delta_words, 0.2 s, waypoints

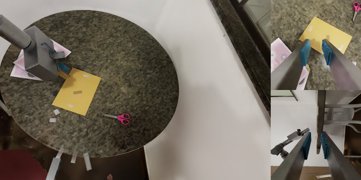R -73 663 84, 13 0 99, 0 100 0, 22. L -100 581 385, 50 85 16, 31 0 -95, 26. Camera 666, 24 83 50, 96 -28 0

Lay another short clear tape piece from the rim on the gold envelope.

R right 1 away 9 tipnear 1 L left 76 up 32 away 42 tipright 1 open 1
